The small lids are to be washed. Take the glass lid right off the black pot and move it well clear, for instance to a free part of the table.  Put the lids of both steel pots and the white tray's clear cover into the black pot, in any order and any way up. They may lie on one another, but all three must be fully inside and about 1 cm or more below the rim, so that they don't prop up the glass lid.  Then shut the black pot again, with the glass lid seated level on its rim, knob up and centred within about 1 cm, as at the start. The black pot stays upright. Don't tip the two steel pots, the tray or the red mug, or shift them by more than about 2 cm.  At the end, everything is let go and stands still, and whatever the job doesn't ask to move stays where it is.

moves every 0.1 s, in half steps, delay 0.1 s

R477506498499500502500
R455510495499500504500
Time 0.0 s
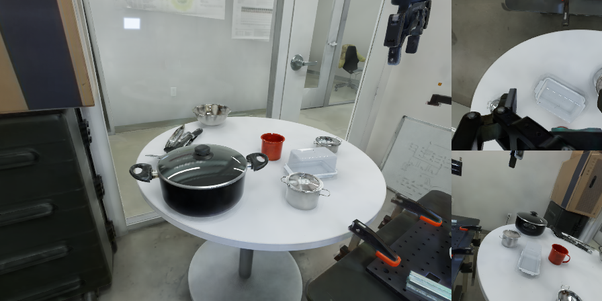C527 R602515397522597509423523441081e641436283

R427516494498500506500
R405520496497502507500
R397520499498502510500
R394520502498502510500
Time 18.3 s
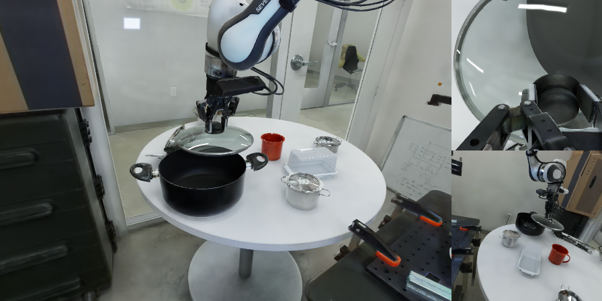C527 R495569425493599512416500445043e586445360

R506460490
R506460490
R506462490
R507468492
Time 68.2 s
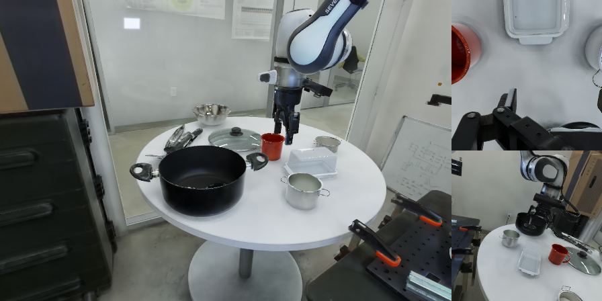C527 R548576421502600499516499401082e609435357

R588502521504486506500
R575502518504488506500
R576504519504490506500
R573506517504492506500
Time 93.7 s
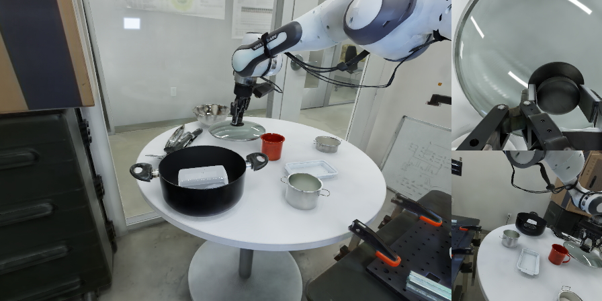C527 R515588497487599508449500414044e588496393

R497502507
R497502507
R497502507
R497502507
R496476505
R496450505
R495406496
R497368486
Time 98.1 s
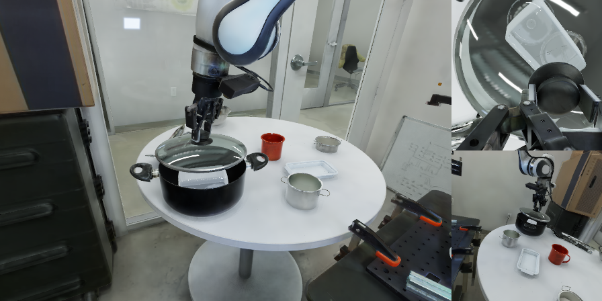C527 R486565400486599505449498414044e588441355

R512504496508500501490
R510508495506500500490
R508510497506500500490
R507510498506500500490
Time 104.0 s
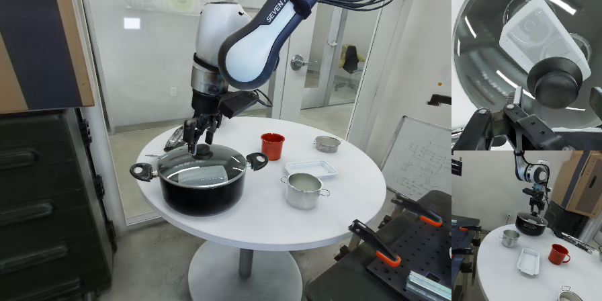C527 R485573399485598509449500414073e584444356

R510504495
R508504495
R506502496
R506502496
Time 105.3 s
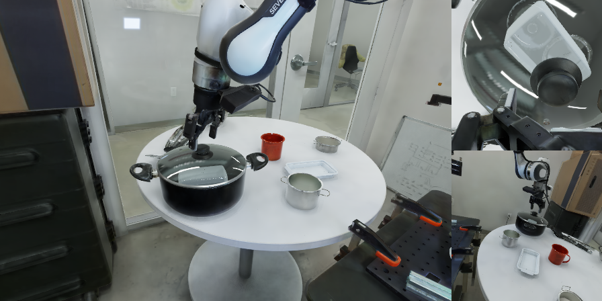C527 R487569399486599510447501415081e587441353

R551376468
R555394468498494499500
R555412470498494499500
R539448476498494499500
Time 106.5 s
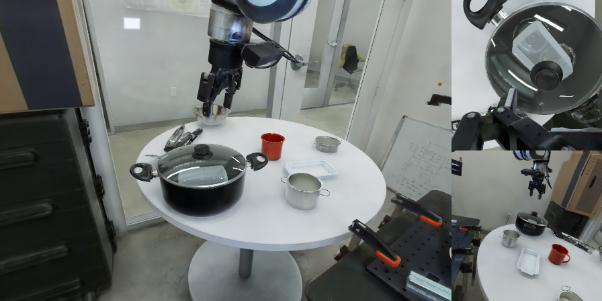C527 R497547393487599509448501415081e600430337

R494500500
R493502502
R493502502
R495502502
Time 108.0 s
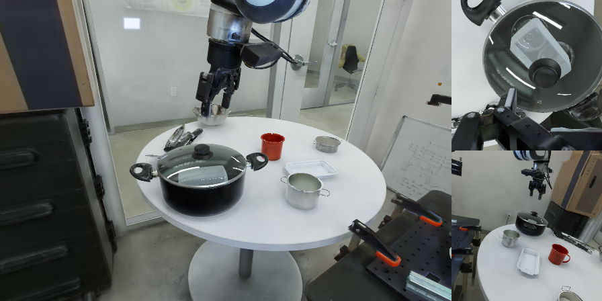C527 R495547393485599509449500414081e600430338

done
